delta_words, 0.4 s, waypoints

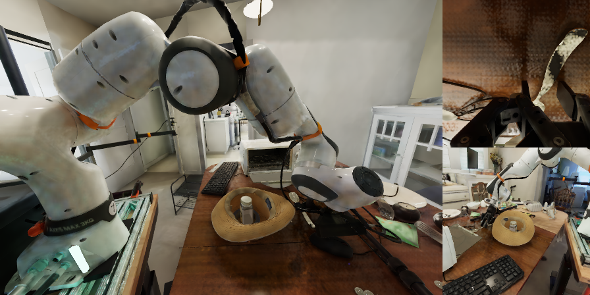R 319 444 507, 1 76 65, -100 0 1, 40. Camera 458, -2 27 96, 100 8 0

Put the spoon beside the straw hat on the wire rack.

R left 1 near 2 tipnear 1 close 4
